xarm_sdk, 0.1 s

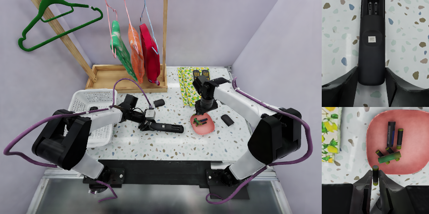R 327 -196 87, 9 -27 -96, -95 -31 0, 9. L 259 68 47, -11 -88 -46, -99 6 12, 46. Camera 29 26 703, 47 0 -88, 1 -100 0
right.set_servo_cartesian([327.3, -196.4, 87.0, -180.0, -16.6, -71.9])
right.set_gripper_position(93)
left.set_servo_cartesian([258.9, 68.0, 46.8, 165.8, -61.5, -81.1])
left.set_gripper_position(461)

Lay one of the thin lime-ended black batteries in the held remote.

right.set_servo_cartesian([324.4, -160.8, 107.4, -178.3, -20.0, -71.4])
right.set_gripper_position(0)
left.set_servo_cartesian([261.0, 60.6, 60.5, 174.6, -63.7, -79.2])
left.set_gripper_position(3)
